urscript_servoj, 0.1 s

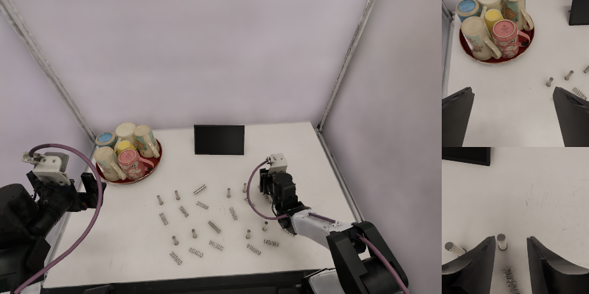R joints 16 81 29 33 13 2, 389 -228 111, 95 6 -30, 7 -100 3, 36. L joints 7 42 66 -38 11 5, 248 310 344, 95 -7 -29, -9 -100 -4, 87. Camera -105 -46 859, 66 -1 -75, -5 -100 -3
servoj([0.2867, 1.4100, 0.5121, 0.5795, 0.2224, 0.0398]) # right
rq_move(148) # right
servoj([0.1295, 0.7385, 1.1589, -0.6678, 0.1913, 0.0948]) # left
rq_move(0) # left

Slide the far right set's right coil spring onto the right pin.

servoj([0.1928, 1.4136, 0.4821, 0.4768, -0.0481, -0.0476]) # right
rq_move(150) # right
